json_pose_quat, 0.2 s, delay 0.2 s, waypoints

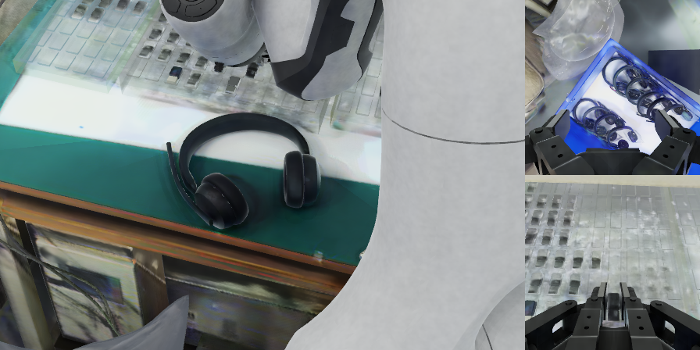R 583 -433 89, 42 -45 -79, -72 -70 1, 13. L 335 244 312, 2 0 -100, -100 3 -2, 85. Camera -178 17 874, 56 -34 -76, -52 -85 0
{"right": {"position": [0.583, -0.433, 0.089], "rotation": [0.130, 0.871, -0.368, 0.297], "gripper": 0.013}, "left": {"position": [0.335, 0.244, 0.312], "rotation": [0.007, -0.697, 0.717, -0.007], "gripper": 0.085}}

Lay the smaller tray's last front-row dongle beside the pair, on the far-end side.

{"right": {"position": [0.613, -0.405, 0.092], "rotation": [0.119, 0.877, -0.362, 0.293], "gripper": 0.000}}
